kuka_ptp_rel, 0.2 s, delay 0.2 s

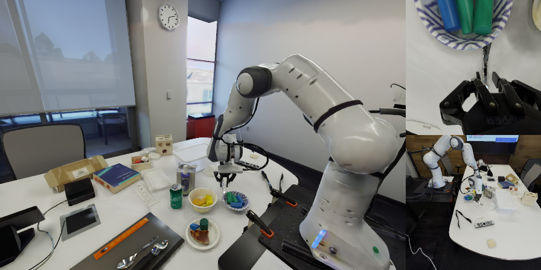R joints -1 52 -10 -117 32 166 2, 517 -138 29, -1 0 -100, 66 75 0, 34. Camera -1 556 657, 68 -65 -34, -68 -73 4

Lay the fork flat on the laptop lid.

PTP_REL {A1 -0.03, A2 -0.02, A3 0.04, A4 -0.07, A5 0.05, A6 0.07, A7 -0.06}
GRIP(34.4)
